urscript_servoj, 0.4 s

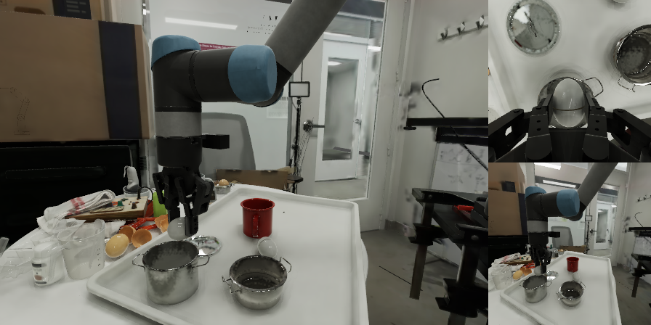R joints -178 -59 112 -143 -90 105, 554 151 126, 1 0 -100, -97 23 -1, 36. Camera 296 481 309, 38 -91 -18, -92 -39 0
servoj([-3.1106, -1.0280, 1.9513, -2.5021, -1.5704, 1.8307])
rq_move(146)

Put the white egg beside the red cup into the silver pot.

servoj([-3.0726, -0.9983, 1.8988, -2.4700, -1.5737, 1.8487])
rq_move(254)
